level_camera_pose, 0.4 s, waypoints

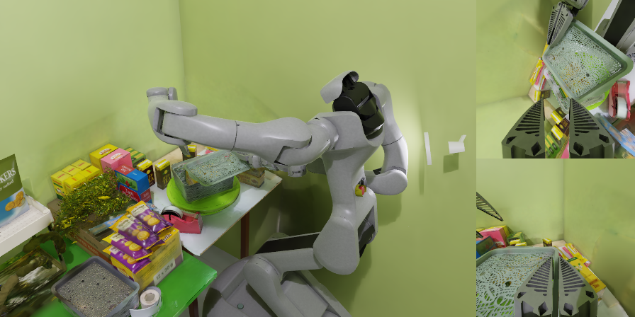R 7 944 1420, -60 35 72, 78 6 62, 12. L -202 864 1361, 11 86 50, -3 51 -86, 63. Camera 1163, 0 56 83, 100 0 0
R502736605440535572578506562012 L450716590511586550497551414063

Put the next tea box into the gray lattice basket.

R496736608444536574581507558000 L449716591510585551504551414064
